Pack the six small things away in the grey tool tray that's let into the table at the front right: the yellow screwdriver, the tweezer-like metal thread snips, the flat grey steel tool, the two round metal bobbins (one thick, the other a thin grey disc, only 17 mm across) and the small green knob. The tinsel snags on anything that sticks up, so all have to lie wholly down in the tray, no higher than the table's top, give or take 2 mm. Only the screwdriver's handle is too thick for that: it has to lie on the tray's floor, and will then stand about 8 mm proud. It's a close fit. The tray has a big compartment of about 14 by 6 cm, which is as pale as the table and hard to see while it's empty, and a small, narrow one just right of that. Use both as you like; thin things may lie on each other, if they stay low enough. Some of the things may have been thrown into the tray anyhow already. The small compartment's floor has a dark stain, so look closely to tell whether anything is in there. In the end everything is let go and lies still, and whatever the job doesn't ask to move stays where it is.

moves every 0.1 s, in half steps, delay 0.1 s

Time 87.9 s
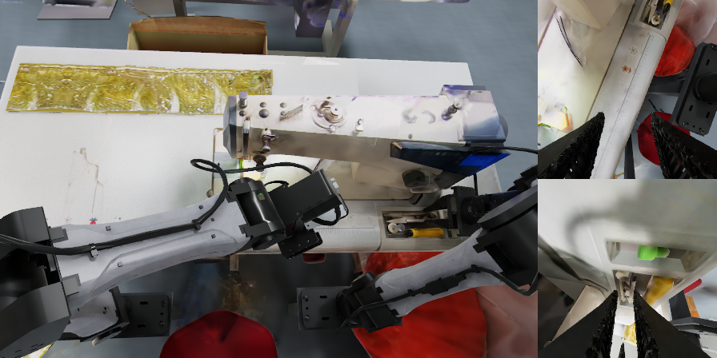C568 R599677302458590514505517402024 L523659290541590518541500409063

R479446475497504482512
R467452458493506475521
R465462451491506470515
R476476457490504472508
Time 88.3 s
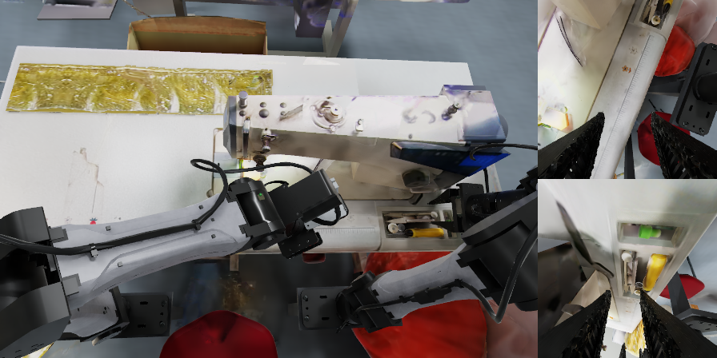C568 R597670300467593517504520402045 L523659290541590518541500409063

R490484465490502472514
R497492470492502472514
R495494469491502474508
R496490472494502473500
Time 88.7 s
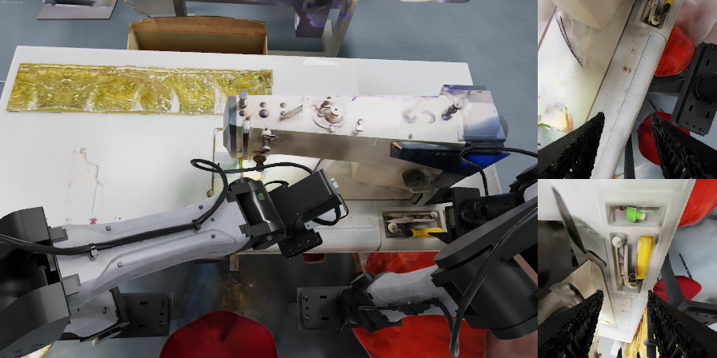C568 R594667297475596516504518402061 L523659290541590518541500409063

R503492478494502477500
R501494477494502477508
R501494475493502477508
R498494474493502477500
